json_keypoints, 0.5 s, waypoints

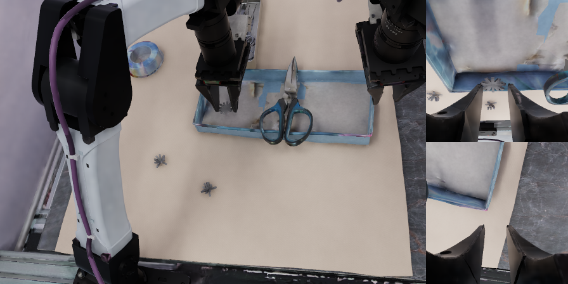R 345 -55 118, 25 13 -96, 26 -96 -6, 28. L 347 215 56, -4 1 -100, 1 -100 -1, 28. Camera -82 -29 703, 45 32 -84, 24 -94 -23
{"right": {"points": [314.7, -70.5, 233.2, 338.6, -31.8, 119.5, 351.3, -78.5, 116.6]}, "left": {"points": [351.4, 213.3, 175.7, 347.1, 190.6, 55.6, 346.6, 238.4, 56.1]}}

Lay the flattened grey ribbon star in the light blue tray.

{"right": {"points": [314.6, -69.8, 233.7, 338.7, -31.9, 119.8, 351.6, -78.6, 117.3]}, "left": {"points": [351.4, 213.7, 180.8, 348.8, 191.2, 60.8, 348.5, 237.3, 61.0]}}
